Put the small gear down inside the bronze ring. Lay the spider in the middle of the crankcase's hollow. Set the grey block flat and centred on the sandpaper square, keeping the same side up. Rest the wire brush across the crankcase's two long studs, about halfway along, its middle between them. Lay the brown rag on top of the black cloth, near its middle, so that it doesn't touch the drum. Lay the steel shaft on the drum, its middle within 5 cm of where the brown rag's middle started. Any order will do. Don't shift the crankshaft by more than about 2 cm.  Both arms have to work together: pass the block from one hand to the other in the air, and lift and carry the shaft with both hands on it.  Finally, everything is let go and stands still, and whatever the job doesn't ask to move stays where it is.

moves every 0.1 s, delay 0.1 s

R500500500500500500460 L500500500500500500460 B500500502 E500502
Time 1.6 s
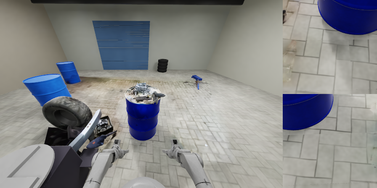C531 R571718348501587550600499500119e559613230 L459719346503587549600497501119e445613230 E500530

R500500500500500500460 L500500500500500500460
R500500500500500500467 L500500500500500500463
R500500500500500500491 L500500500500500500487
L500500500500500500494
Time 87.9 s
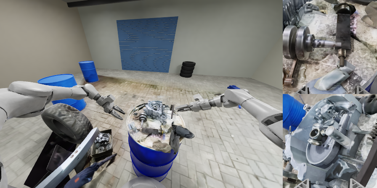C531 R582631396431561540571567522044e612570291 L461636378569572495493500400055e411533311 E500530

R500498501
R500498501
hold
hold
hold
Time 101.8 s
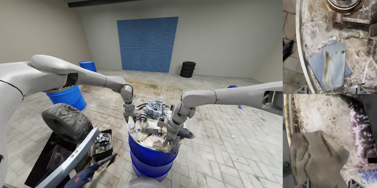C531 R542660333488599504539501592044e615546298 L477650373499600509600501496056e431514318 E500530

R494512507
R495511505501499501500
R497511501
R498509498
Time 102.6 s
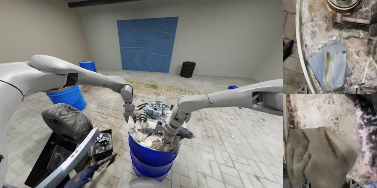C531 R540666335487599505538501592042e613546300 L477650373499600509600501496056e431514318 E500530

R500500501500500500483
R500500501500500500483
R500500500500500500483
R500500500500500500483
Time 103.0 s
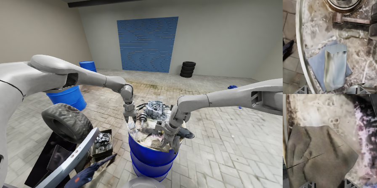C531 R539666335487599505538501592031e613546301 L477650373499600509600501496056e431514318 E500530

R500501500500500500491
R500501500500500500491
R500494500500500500491
R500488500
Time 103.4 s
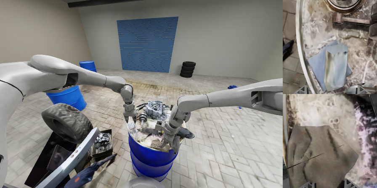C531 R539665335487599505538501592028e613545301 L477650373499600509600501496056e431514318 E500530

R501485501500500499483
R501484502501500499484
R500484503501500500487
R500483502500500500490
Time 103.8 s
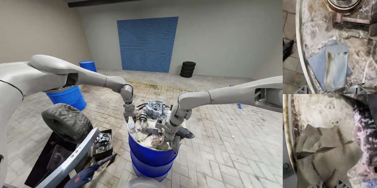C531 R539660335487599505539500592012e613543301 L477650373499600509600501496056e431514318 E500530

R500485502500500500495e501485502
R500485501500499500495e501484502
R498483502501499500495
R499483501
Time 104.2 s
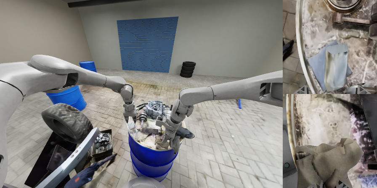C531 R539654335487599505538501592012e614538301 L477650373499600509600501496056e431514318 E500530

R501484501
R500483503
R501483503e501483500
R501485502e500483500
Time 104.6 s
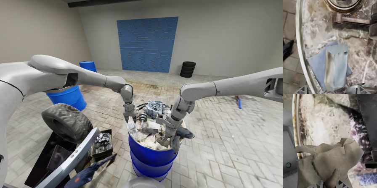C531 R540648335488599505539500592012e614534301 L477650373499600509600501496056e431514318 E500530

R498484503
R498485501
R500485499
R500483500
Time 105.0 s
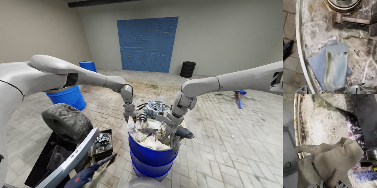C531 R539643336488599505538500592012e614529301 L477650373499600509600501496056e431514318 E500530

R500483501e500481499
R500483500e499479499
R498483503
R498491502
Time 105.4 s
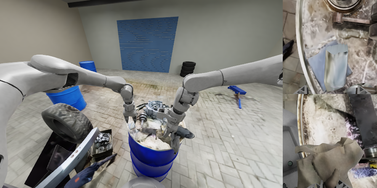C531 R539637336488599506538500592012e614524300 L477650373499600509600501496056e431514318 E500530

R499498499
R500499498
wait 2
R501500500e501501499
R503499507500500501490e503502497
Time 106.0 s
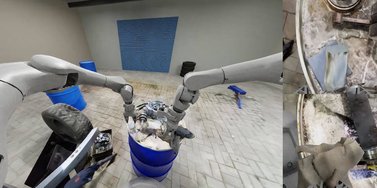C531 R539636336487599505538500592012e614523300 L477650373499600509600501496056e431514318 E500530

R506498516501501503490e506503494
R510498523501502503490e509505492
R515497528502502503490e509506490
R520496531502502503490e511507488
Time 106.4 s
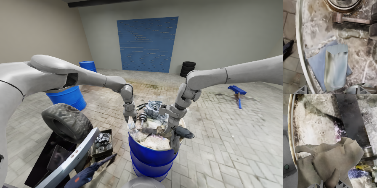C531 R544635344485599507539499592012e617524297 L477650373499600509600501496056e431514318 E500530

R527496530501502503490e512509486
R533495529501502502490e513509485
R539495525500503501490e512509484
R543496521500503500490e512509484
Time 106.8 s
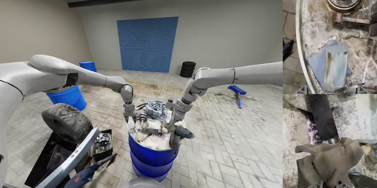C531 R557633355483598509541499591012e622527292 L477650373499600509600501496056e431514318 E500530

R547497515499503499490e511509484
R546497509498503499490e510508485
R543497506498503499490e508507486
R537498503498503498490e507506489
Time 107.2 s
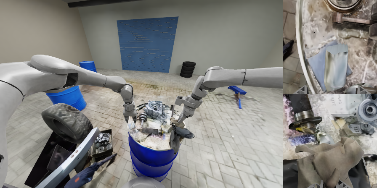C531 R577631360486599507544500590012e625530286 L477650373499600509600501496056e431514318 E500530

R529500500498502498490e505505492
R517500499e503503494
R506500500e502502497
R501501500
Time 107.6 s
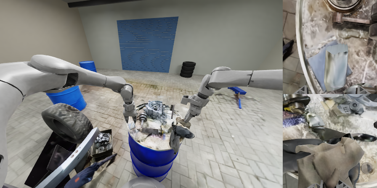C531 R584631360488599506546501589012e627532284 L477650373499600509600501496056e431514318 E500530

hold
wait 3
R500506501
R500512501
R501515501
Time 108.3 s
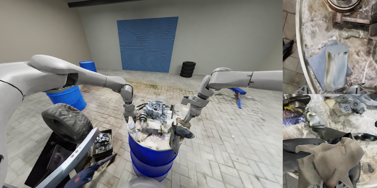C531 R585633360488599506546500589012e627533284 L477650373499600509600501496056e431514318 E500530

R499515500
R499516500
R499516500
R499512500
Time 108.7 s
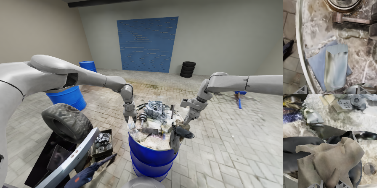C531 R585639360488599506546500589011e626535284 L477650373499600509600501496056e431514318 E500530

R499511500
R499513501
R499516501
R499516500
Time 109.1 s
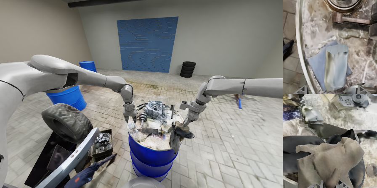C531 R585644360488599506546500589011e626537285 L477650373499600509600501496056e431514318 E500530

R500516500
R500514500
R499510500
R499506500e499497502
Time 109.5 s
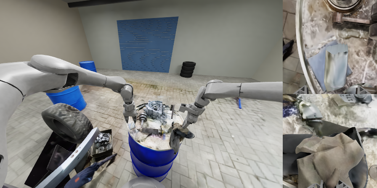C531 R585649360488599506546500589011e626538285 L477650373499600509600501496056e431514318 E500530

R499506500e499497502
R500504501
R500503501500501500539
R501503500500501500539
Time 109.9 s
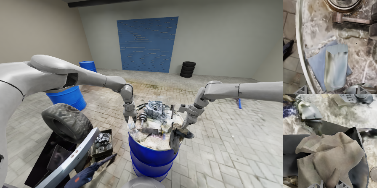C531 R584650360487599506546500589021e625538286 L477650373499600509600501496056e431514318 E500530

R501503499500500500529
R501502499500500500506
R501502499
R501502499
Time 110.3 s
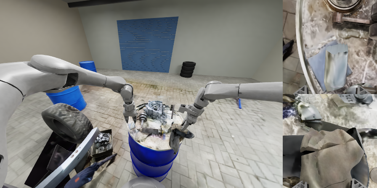C531 R584651360487599506546500589049e625538286 L477650373499600509600501496056e431514318 E500530

R501502499
R501495499
R500489499
R501484500
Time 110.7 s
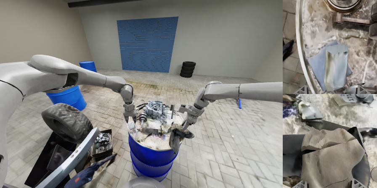C531 R584649360487599506546501589049e626537285 L477650373499600509600501496056e431514318 E500530

R501483501
R501483501
R501483501
R501483501
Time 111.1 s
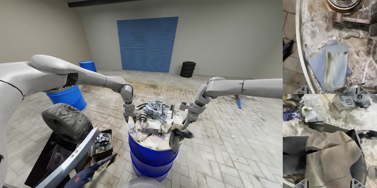C531 R584644360487599506546501589049e626535285 L477650373499600509600501496056e431514318 E500530

R501489500
R502489500500501499515
R502486500500501499515
R500483500500500500508
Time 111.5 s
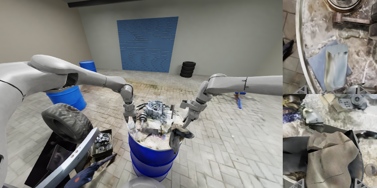C531 R584639360488599506547500588062e626533284 L477650373499600509600501496056e431514318 E500530

R500483501
R501483501
R502483501e500488500
R501483500e500487500
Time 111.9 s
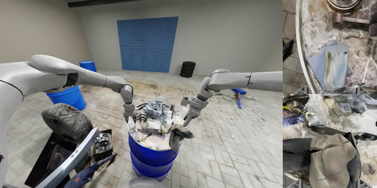C531 R585634359488599505546501589063e627531284 L477650373499600509600501496056e431514318 E500530

R498485504
R498492503
R499498499
hold
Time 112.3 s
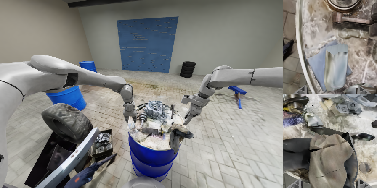C531 R584630360488599506546500589063e626529284 L477650373499600509600501496056e431514318 E500530

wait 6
R494504502500498499500e497501506
R476514508500493498500e489506520
R449528512501486497500e478515536
R423543505500482499500e469527544
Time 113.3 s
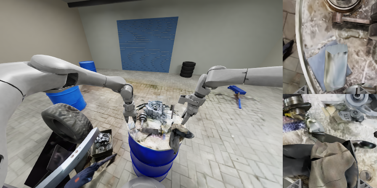C531 R575633364489599507538497593063e622532291 L477650373499600509600501496056e431514318 E500530

R406549493499481502500e464536542
R408546483498483505500e465538533
R435533481497489504500e475529520
R470517490498495502500e488515508
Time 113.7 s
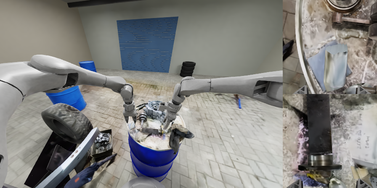C531 R541648360484599502517500599063e611541303 L477650373499600509600501496056e431514318 E500530

R492506499
R499501503
R499499503
R498499503
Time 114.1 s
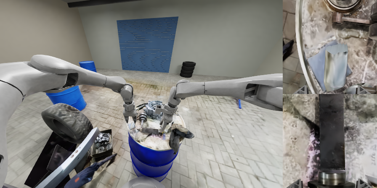C531 R540650360483599502516501599063e609544305 L477650373499600509600501496056e431514318 E500530

R499500502
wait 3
L501500503501500500500e499500500
L502501510503501499500e500499500
L504500521507503498500e501498500
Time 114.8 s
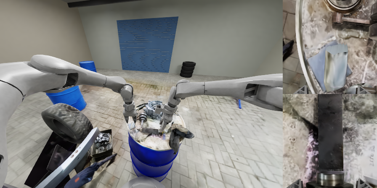C531 R540650360483599502515501599063e609544305 L478650374500599511600500495056e431514318 E500530

L506499531510505497500e502497500
L511496538512507497500e504497501
L514493544514509496500e506496501
L518489547515512495500e507495501
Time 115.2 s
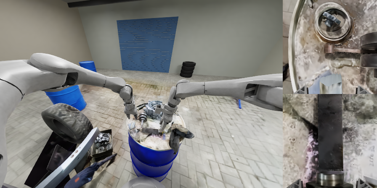C531 R540650360483599502515501599063e609544305 L481650386505597524599498487056e432513318 E500530

L524484548516515495500e507495500
L530480544517518495500e507494500
L534478536516522495500e507494500
L540476525514526496500e507493500
